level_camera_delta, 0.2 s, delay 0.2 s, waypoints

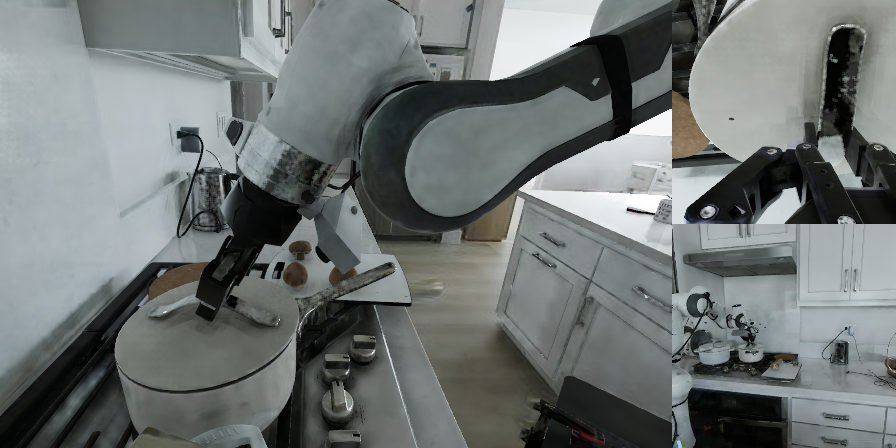R -132 227 325, -46 89 4, -10 0 -100, 22. Camera 408, 2 35 94, 100 -5 0

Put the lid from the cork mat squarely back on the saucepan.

R499503500500501501478
